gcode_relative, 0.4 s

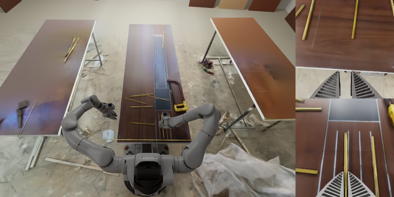R 463 -149 33, 40 1 -92, 3 -100 1, 5. L 508 299 77, 3 -42 -91, -100 -8 1, 25. Camera -179 18 1380, 57 -1 -82, 0 -100 2

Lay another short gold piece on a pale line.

T1 G91 G1 X-0.6 Y-3.5 Z-6.6 A0.4 B0.3 C-0.6 S0.0
T2 G91 G1 X0.0 Y0.0 Z0.0 A0.0 B0.0 C0.0 S26.4
